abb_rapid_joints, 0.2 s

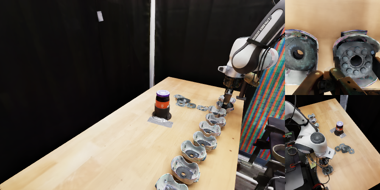R joints -11 15 -9 -147 10 162 -36, 412 -163 42, 0 0 -100, -12 99 0, 52. Camera 338 646 442, 57 -68 -46, -77 -64 0
MoveAbsJ [-10.7,14.6,-9.1,-147.4,10.0,162.4,-36.3], vmax, fine, tool0;
g_MoveTo 52.5;

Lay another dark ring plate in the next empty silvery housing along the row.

MoveAbsJ [-10.7,14.7,-9.1,-147.2,10.0,162.3,-36.2], vmax, fine, tool0;
g_MoveTo 67.1;
